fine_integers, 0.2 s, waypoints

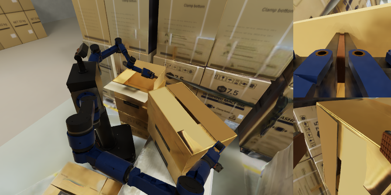R 548 -750 584, 70 42 -58, -57 -17 -80, 74. L 599 209 357, 87 -10 -48, -33 -84 -43, 0. Camera 195 -957 1150, 18 73 -66, 97 -24 0
54766,-75028,58376,-18570,12492,-4852,7383,59936,20885,35658,-24151,7820,-14737,0

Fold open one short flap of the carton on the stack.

55062,-74563,58155,-18581,12424,-4818,7499,60974,20069,35639,-24053,7730,-14440,0
